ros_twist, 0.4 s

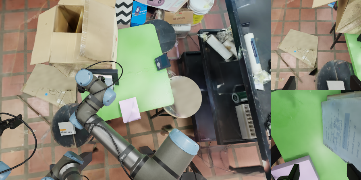R 508 -24 241, 0 -14 -99, 98 -17 3, 77. L 376 378 461, 47 1 -88, 3 -100 0, 87. Camera 286 -150 1270, 20 -7 -98, -10 -99 5

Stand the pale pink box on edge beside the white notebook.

right_twist: {linear: {x: -0.305, y: -0.080, z: -0.202}, angular: {x: -0.74, y: -0.23, z: 0.23}}
right_gripper: {position: 0.078}
left_twist: {linear: {x: 0.000, y: 0.000, z: 0.000}, angular: {x: 0.00, y: 0.00, z: 0.00}}
left_gripper: {position: 0.087}
